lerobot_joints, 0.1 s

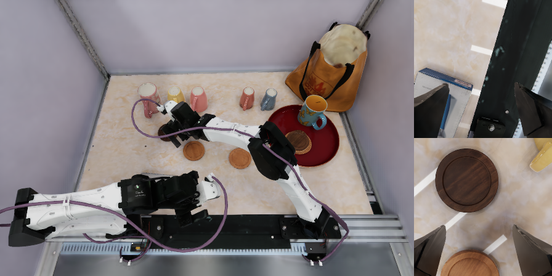R joints 53 135 106 -15 3 0, 371 165 44, 46 54 -70, 77 -64 1, 87. L joints -77 52 41 -42 -2 -1, 60 85 123, 16 -58 -80, -96 -27 -1, 86. Camera -107 17 855, 49 4 -87, 1 -100 -4
{"right_j1.pos": 52.6, "right_j2.pos": 134.7, "right_j3.pos": 105.9, "right_j4.pos": -15.4, "right_j5.pos": 2.6, "right_j6.pos": 0.1, "right_grip.pos": 99, "left_j1.pos": -77.3, "left_j2.pos": 52.2, "left_j3.pos": 40.7, "left_j4.pos": -41.7, "left_j5.pos": -2.2, "left_j6.pos": -1.3, "left_grip.pos": 99}

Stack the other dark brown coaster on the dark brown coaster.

{"right_j1.pos": 53.2, "right_j2.pos": 136.7, "right_j3.pos": 110.9, "right_j4.pos": -18.3, "right_j5.pos": 1.1, "right_j6.pos": -0.5, "right_grip.pos": 100, "left_j1.pos": -77.3, "left_j2.pos": 52.2, "left_j3.pos": 40.7, "left_j4.pos": -41.7, "left_j5.pos": -2.2, "left_j6.pos": -1.3, "left_grip.pos": 100}
